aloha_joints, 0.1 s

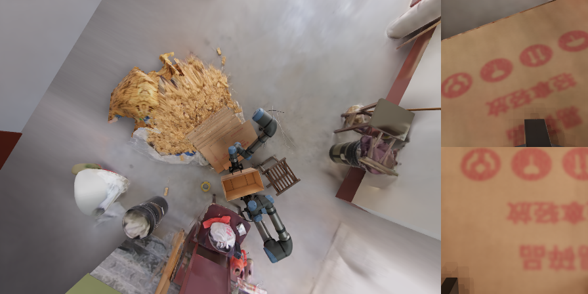R joints -34 -113 -105 -7 134 143, 342 121 267, -29 81 -51, -94 -34 -2, 88. L joints 31 -115 118 -305 87 25, 263 317 270, 32 -43 -85, 95 15 28, 0. Camera 536 -86 1701, 0 -4 -100, -100 -8 0
[0.539, -2.002, 2.057, -5.321, 1.518, 0.443, 0.00, -0.599, -1.980, -1.827, -0.116, 2.332, 2.500, 1.00]

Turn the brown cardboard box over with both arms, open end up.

[0.544, -2.000, 2.060, -5.337, 1.526, 0.444, 0.00, -0.597, -1.987, -1.828, -0.109, 2.334, 2.499, 1.00]
